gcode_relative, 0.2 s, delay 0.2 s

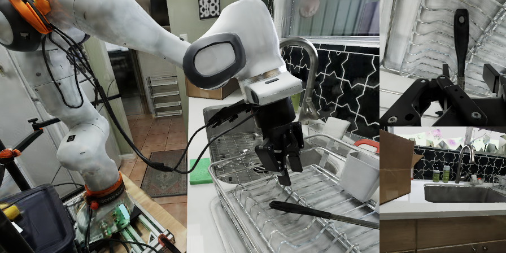R 232 -536 400, -2 -36 -93, 100 -9 1, 50. Camera -113 -626 683, 60 67 -44, 70 -70 -11

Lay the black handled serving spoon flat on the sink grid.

G91 G1 X0.0 Y0.0 Z0.0 A0.0 B0.0 C0.0 S50.1
